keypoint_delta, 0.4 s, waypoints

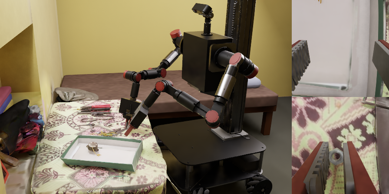R -105 807 1705, -20 95 -25, -79 0 61, 11. L -90 727 1495, -55 83 7, 12 -1 99, 52. Camera 855, 0 34 94, 100 0 0

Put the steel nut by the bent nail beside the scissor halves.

R506528496491500507509500493 L499493503509506494511506502
